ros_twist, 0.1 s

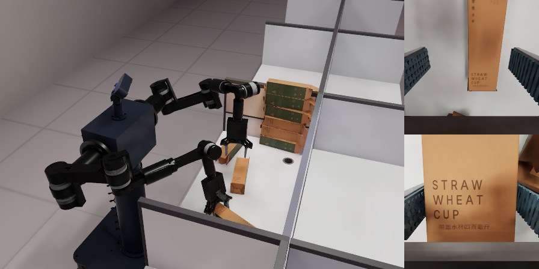R 573 -55 26, 29 -11 -95, -36 -93 0, 77. L 527 241 148, 0 1 -100, 98 22 1, 83. Base. Head 23 42. Camera 993 -1203 1304, -34 75 -56, 91 41 0

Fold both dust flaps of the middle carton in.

right_twist: {linear: {x: 0.000, y: -0.001, z: -0.004}, angular: {x: 0.00, y: 0.00, z: 0.00}}
right_gripper: {position: 0.071}
left_twist: {linear: {x: 0.000, y: 0.000, z: 0.000}, angular: {x: 0.00, y: 0.00, z: 0.00}}
left_gripper: {position: 0.084}
cmd_vel: {linear: {x: 0.000, y: 0.000}, angular: {z: 0.00}}
head: {pan: 0.00, tilt: 0.00}
